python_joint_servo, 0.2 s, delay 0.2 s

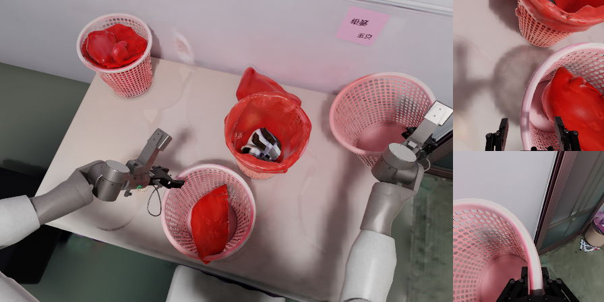R joints 40 10 1 -58 10 37 -30, 690 -443 429, 71 -53 -47, -53 -84 13, 18. L joints -62 72 95 -106 -91 29 9, 421 250 305, 41 -36 -84, -40 -89 19, 64. Camera 153 9 1256, 38 10 -92, 25 -97 0
right.servo_j([0.706, 0.166, 0.019, -1.011, 0.171, 0.652, -0.532])
right.gripper.move(0.018)
left.servo_j([-1.084, 1.250, 1.655, -1.850, -1.592, 0.511, 0.149])
left.gripper.move(0.064)

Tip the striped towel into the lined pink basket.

right.servo_j([0.689, 0.135, 0.335, -0.930, 0.369, 0.644, -0.541])
right.gripper.move(0.000)
left.gripper.move(0.065)
